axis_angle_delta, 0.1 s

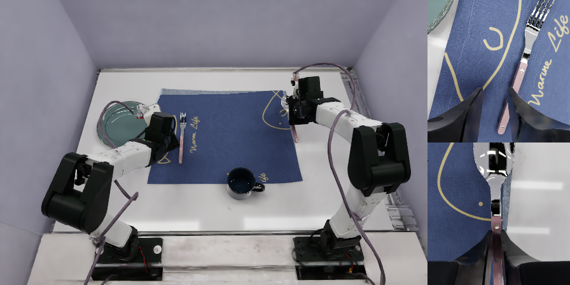R 445 -252 66, 59 3 -81, 6 -100 1, 12. L 361 205 50, 69 5 -72, 31 -92 23, 31. Camera -110 45 858, 50 0 -87, -1 -100 0

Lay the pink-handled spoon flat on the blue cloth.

right position: -1.9 3.7 1.5; rotation: 0.17 -0.90 -0.39 2.8; gripper: 0.0
left position: 0.3 1.2 1.3; rotation: -0.59 -0.49 0.64 16.2; gripper: 3.1
